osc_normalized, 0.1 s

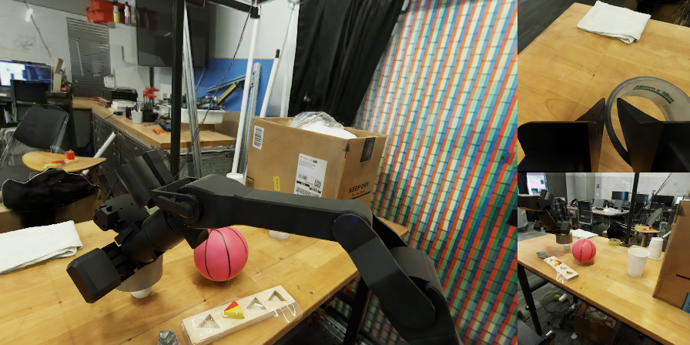R 552 252 95, 65 30 -70, 41 -91 0, 11. Camera 109 368 412, 68 -67 -29, -67 -73 11

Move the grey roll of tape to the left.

[-0.001, 0.000, 0.004, 0.000, 0.000, 0.000, 0.88]
